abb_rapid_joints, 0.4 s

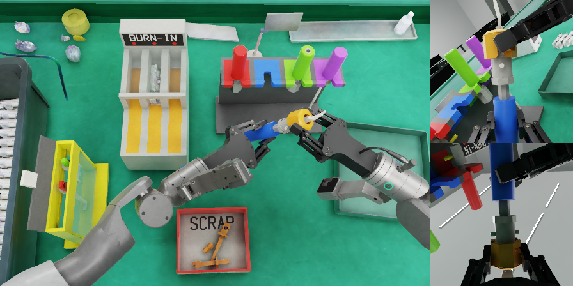R joints -1 54 -29 -94 -116 22 -41, 427 -147 263, 56 82 14, -82 53 20, 36. L joints -16 26 55 -89 -1 -12 -3, 441 -95 188, 56 -83 -2, -74 -49 -47, 26. Camera 155 24 838, 38 -3 -93, -2 -100 2
T_ROB_R: MoveAbsJ [-1.1,53.6,-29.3,-93.9,-115.7,22.4,-41.2], vmax, fine, tool0;
T_ROB_R: g_MoveTo 35.8;
T_ROB_L: MoveAbsJ [-16.5,26.3,54.7,-88.9,-1.3,-12.4,-2.6], vmax, fine, tool0;
T_ROB_L: g_MoveTo 25.9;

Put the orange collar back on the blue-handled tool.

T_ROB_R: MoveAbsJ [-0.4,51.1,-30.8,-91.8,-117.3,22.9,-41.1], vmax, fine, tool0;
T_ROB_R: g_MoveTo 0.0;
T_ROB_L: MoveAbsJ [-16.5,26.1,54.7,-89.5,-1.2,-12.1,-2.3], vmax, fine, tool0;
T_ROB_L: g_MoveTo 0.0;
